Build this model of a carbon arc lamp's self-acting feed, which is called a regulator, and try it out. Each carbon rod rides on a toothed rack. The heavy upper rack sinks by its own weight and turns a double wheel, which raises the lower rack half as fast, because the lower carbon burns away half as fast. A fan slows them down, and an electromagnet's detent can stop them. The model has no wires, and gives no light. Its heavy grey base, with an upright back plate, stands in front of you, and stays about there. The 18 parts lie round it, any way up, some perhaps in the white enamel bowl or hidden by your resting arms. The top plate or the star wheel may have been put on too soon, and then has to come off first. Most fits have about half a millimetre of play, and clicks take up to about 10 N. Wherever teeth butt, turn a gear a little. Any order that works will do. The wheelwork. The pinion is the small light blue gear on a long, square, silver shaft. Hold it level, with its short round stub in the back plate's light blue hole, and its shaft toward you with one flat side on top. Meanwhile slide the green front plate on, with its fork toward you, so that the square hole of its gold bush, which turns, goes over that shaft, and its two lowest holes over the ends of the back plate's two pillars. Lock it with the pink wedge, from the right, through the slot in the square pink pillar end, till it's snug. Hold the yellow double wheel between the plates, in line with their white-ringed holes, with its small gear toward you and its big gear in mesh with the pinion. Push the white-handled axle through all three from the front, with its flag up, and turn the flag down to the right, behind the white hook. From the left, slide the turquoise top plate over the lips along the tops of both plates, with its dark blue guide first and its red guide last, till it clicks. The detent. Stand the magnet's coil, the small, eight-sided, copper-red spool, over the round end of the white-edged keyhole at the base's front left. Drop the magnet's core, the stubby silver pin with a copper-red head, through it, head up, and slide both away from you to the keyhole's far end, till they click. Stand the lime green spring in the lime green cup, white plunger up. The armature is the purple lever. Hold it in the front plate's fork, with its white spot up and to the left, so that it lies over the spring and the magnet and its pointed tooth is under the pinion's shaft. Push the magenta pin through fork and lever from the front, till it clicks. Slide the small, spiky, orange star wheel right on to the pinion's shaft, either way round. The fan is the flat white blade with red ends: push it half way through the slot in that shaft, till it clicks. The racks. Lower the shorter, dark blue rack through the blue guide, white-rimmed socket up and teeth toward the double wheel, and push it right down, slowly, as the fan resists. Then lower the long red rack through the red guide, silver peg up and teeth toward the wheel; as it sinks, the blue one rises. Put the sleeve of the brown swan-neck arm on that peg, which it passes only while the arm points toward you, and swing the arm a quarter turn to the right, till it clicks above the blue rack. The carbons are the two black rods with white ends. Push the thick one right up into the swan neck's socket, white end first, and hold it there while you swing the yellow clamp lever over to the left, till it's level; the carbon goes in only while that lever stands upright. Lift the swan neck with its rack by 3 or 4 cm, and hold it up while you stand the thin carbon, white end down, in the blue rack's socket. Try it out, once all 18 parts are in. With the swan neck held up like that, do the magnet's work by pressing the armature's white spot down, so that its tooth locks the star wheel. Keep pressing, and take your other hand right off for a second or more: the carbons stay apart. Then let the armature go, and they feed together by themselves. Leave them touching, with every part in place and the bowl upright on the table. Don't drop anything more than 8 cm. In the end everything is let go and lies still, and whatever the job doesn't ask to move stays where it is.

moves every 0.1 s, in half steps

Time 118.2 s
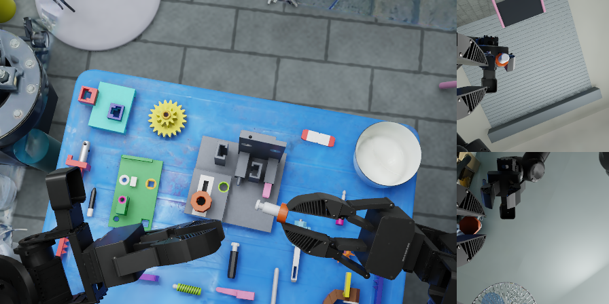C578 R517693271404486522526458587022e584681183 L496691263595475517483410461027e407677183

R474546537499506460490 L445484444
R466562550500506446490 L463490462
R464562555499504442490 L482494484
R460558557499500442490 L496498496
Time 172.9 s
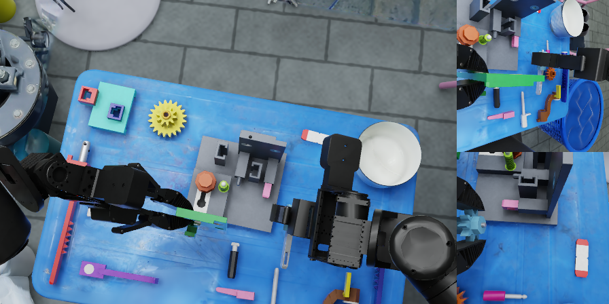C578 R524757279472594518594531486035e594680210 L485742276572567484479500402008e388666226

R477448561503502556490
R479448563498502555490
R483452558496502551490 L518502498
R484458554495500547490 L538506494
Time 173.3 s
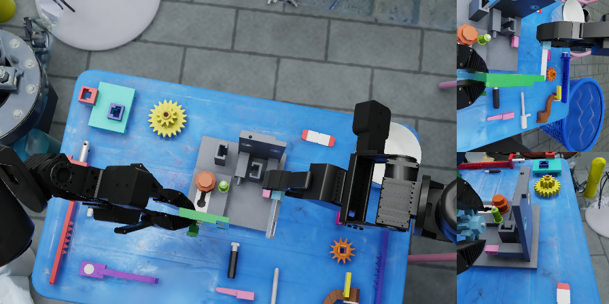C578 R518746290436575516574566485035e598677216 L487742276572567484479500402008e390667226

R487492542495500529490 L561512487
R488520538498500514490 L571520486
R482530520499500506490 L557530485
R488532516 L533540492
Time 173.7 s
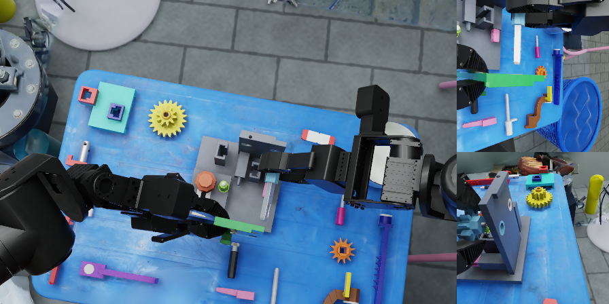C578 R515750296429568515567573484035e595677223 L499747273573567484479500402008e397673227

R491518509 L514540498
R496504504 L508534499
L500520502
L498508500
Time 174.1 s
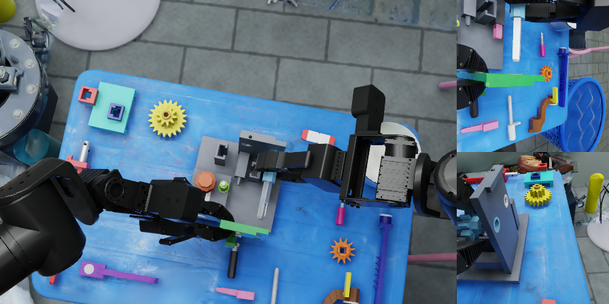C578 R515751297429568515567573484035e593678224 L501752273572567484479500402008e400676227

hold
hold
R500498504
R503498506
R503500510
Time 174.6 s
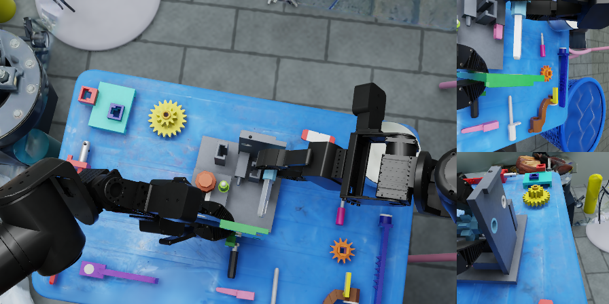C578 R515751298429568516566573484035e593678224 L501753273572567484479500402008e400676227

R503500512
R501500510
R501500506
hold
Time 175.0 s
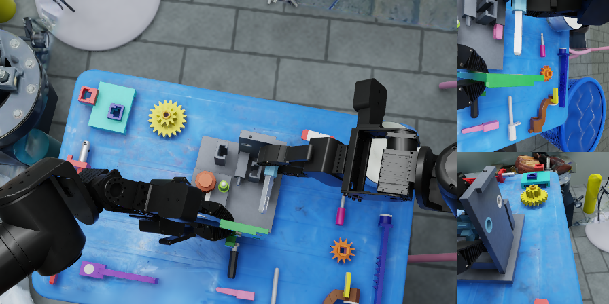C578 R515751299429568515566573484035e593677226 L501753273572567484479500402008e400676227

hold
hold
L501500506
L503500512500502498493
L504498516
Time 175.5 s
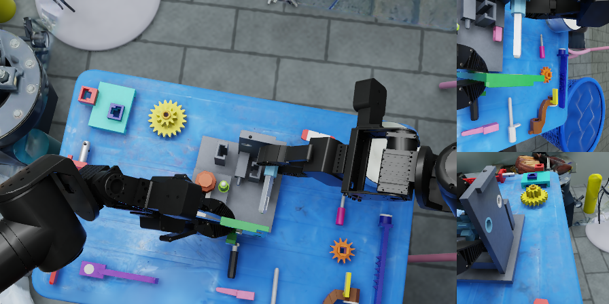C578 R515751299429568515566573484035e593677226 L501753274573567484478500402008e401676228

L502500516
L504498514
L504498516
L504498516
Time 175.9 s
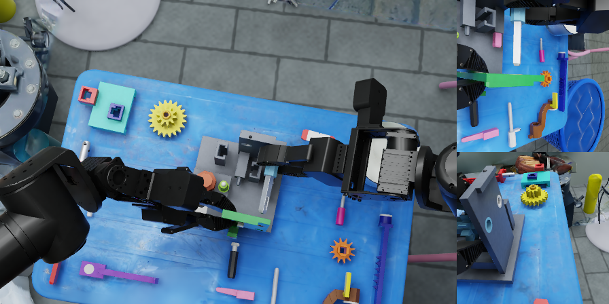C578 R515751299429568515566573484035e593677226 L502753277573567483478500402008e402676230

L502498516
L501498512
L503498512
L504498514
